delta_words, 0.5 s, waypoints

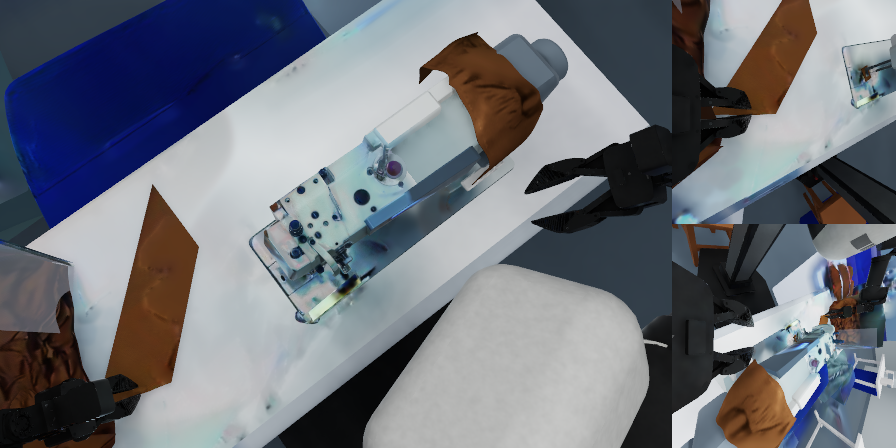R 287 808 197, -69 72 -11, -15 0 99, 40. L -338 1001 -76, 38 91 13, 33 0 -94, 8. Camera 1015, 0 98 21, 100 0 0

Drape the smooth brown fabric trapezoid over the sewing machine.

R right 1 away 1 tipaway 0 open 1 L right 16 up 38 away 17 tipaway 2 ccw 3 tipright 2 close 8
